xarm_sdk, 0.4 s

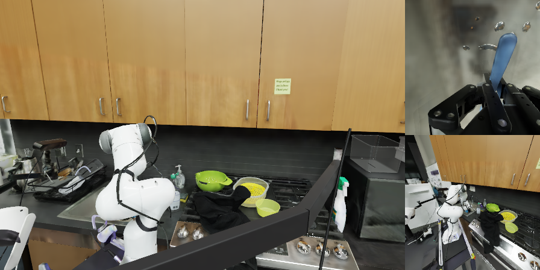R 394 422 26, 23 5 -97, -23 97 0, 15. Camera -487 -521 861, 85 48 -22, 49 -87 0
arm.set_servo_cartesian([394.3, 422.2, 26.0, -179.9, 13.9, -166.5])
arm.set_gripper_position(144)

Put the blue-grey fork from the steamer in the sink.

arm.set_servo_cartesian([397.2, 425.7, 21.7, -180.0, 14.7, -166.5])
arm.set_gripper_position(0)
